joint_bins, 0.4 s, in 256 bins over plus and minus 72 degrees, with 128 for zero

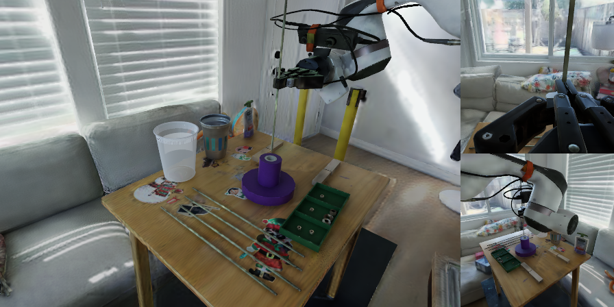R joints 1 7 -36 -111 84 72 62, 562 -25 281, 26 97 -1, 97 -26 0, 5. Camera 380 534 424, 41 -77 -48, -88 -48 2

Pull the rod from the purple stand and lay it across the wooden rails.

128 128 128 128 128 128 128 0
